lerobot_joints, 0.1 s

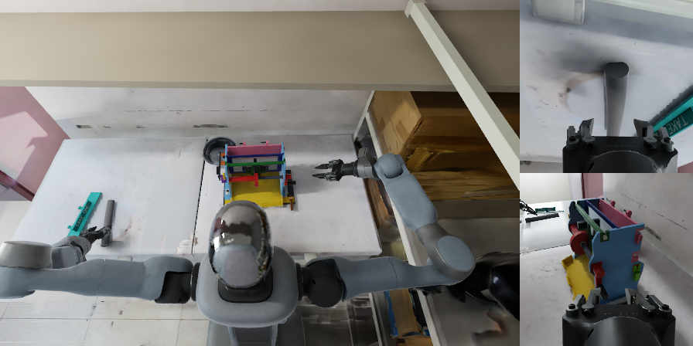R joints -104 -8 71 94 67 -11 -61, 477 -269 225, 30 78 -55, 94 -35 0, 39. L joints 51 36 47 -103 64 20 -20, 300 665 55, 70 12 -70, -17 98 0, 64. Camera -174 -43 1177, 56 1 -83, 1 -100 -1
{"right_j1.pos": -103.8, "right_j2.pos": -8.5, "right_j3.pos": 71.1, "right_j4.pos": 93.8, "right_j5.pos": 67.1, "right_j6.pos": -11.1, "right_j7.pos": -61.1, "right_grip.pos": 38, "left_j1.pos": 51.4, "left_j2.pos": 36.0, "left_j3.pos": 47.1, "left_j4.pos": -102.6, "left_j5.pos": 64.4, "left_j6.pos": 19.9, "left_j7.pos": -19.6, "left_grip.pos": 62}

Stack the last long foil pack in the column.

{"right_j1.pos": -103.8, "right_j2.pos": -8.5, "right_j3.pos": 71.1, "right_j4.pos": 93.8, "right_j5.pos": 67.1, "right_j6.pos": -11.1, "right_j7.pos": -61.1, "right_grip.pos": 38, "left_j1.pos": 52.8, "left_j2.pos": 32.1, "left_j3.pos": 43.3, "left_j4.pos": -99.9, "left_j5.pos": 64.4, "left_j6.pos": 16.9, "left_j7.pos": -16.6, "left_grip.pos": 63}
